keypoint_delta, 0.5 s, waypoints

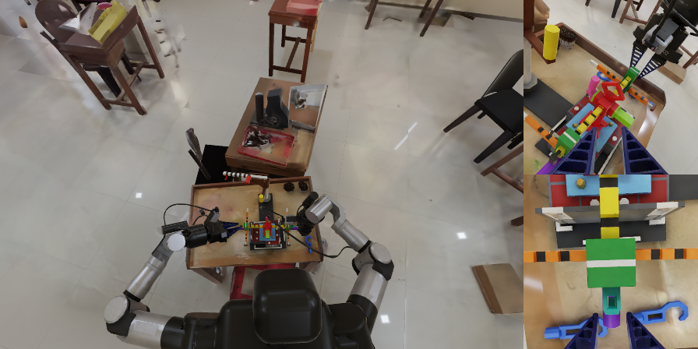R 160 1209 382, -29 96 0, 0 0 100, 25. L -126 1055 344, 84 38 38, 52 -36 -78, 22. Camera 1338, -2 87 50, 100 2 0

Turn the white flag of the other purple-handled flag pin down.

R498510500500500524500500475 L500500500502498496497502503
